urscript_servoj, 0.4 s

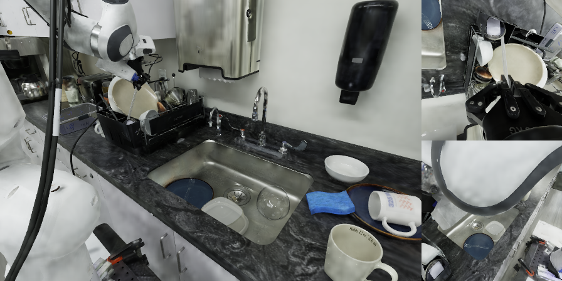R joints 21 -4 20 -126 19 155 8, 481 443 292, 33 46 -82, -36 87 34, 10. Camera 1 -376 507, 66 59 -46, 66 -75 -2
servoj([0.3746, -0.0623, 0.3526, -2.1948, 0.3362, 2.7135, 0.1445])
rq_move(226)

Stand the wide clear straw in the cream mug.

servoj([0.3596, -0.0774, 0.3256, -2.1028, 0.3385, 2.5870, 0.1131])
rq_move(254)
